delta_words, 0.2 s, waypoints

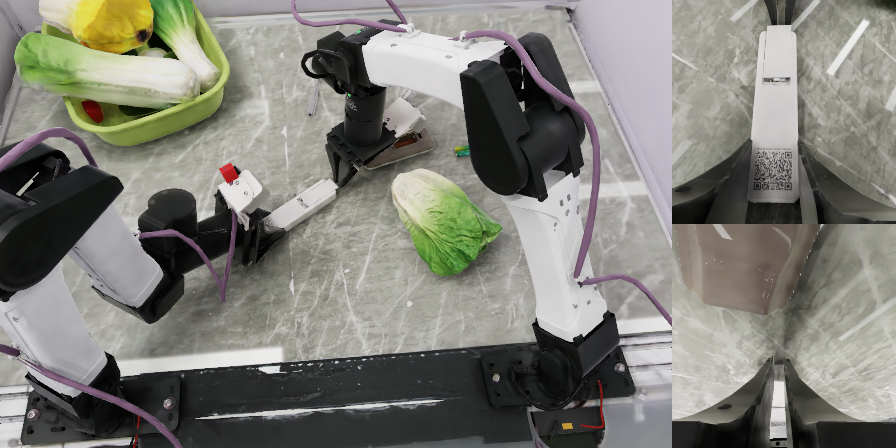R 18 692 476, 2 100 -3, 62 -4 -79, 11. L -97 692 387, 74 29 60, 63 0 -78, 35. Camera 715, 0 87 49, 100 0 0

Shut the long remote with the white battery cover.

R left 1 up 5 away 1 tipaway 1 close 1 L left 1 down 2 near 1 tipnear 1 close 15
